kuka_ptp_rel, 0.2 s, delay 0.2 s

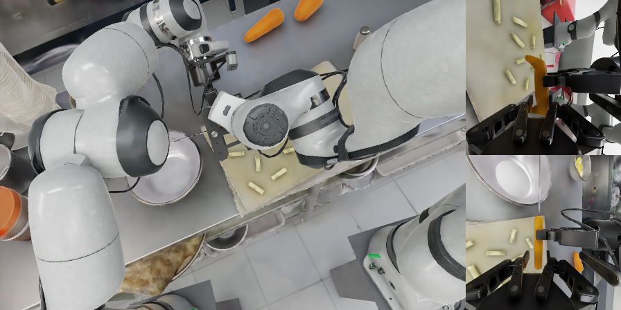R joints 22 -6 8 -151 -74 168 9, 422 -27 156, 55 8 -83, 84 1 55, 44. L joints -18 51 -6 -68 -16 65 66, 437 25 146, -84 1 -54, -54 0 84, 40. Camera 1 2 886, 42 2 -91, -27 -95 -14

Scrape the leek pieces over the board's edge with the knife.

R: PTP_REL {A1 -0.89, A2 0.08, A3 0.82, A4 0.02, A5 -0.05, A6 0.09, A7 0.03}
R: GRIP(44.5)
L: GRIP(0.3)
